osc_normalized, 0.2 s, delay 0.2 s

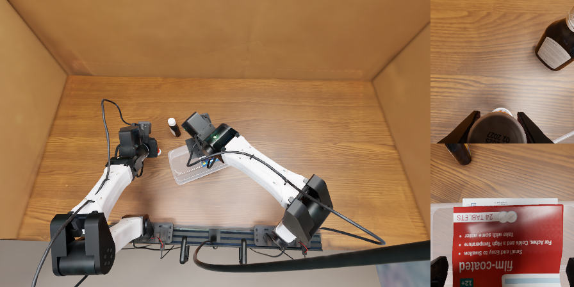R 298 32 187, 42 17 -89, 40 -92 1, 89. L 332 265 109, 65 3 -76, 4 -100 0, 28. Camera -8 -21 874, 41 3 -91, 3 -100 -2

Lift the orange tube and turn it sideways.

[-0.018, -0.022, 0.156, 0.074, -0.063, 0.000, -1.00, 0.012, -0.002, 0.219, -0.055, -0.078, 0.022, 0.48]
